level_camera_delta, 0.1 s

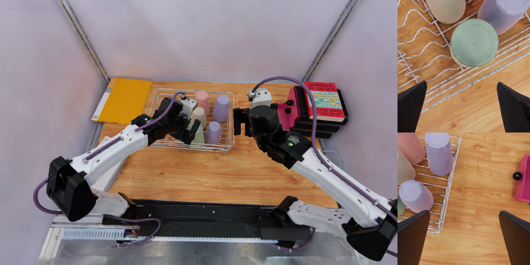R 181 592 409, -5 44 89, 99 -8 9, 85. L -68 682 419, 40 74 55, 82 -1 -58, 85. Camera 862, -1 86 52, 100 1 0

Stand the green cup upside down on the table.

L525476517510506494500
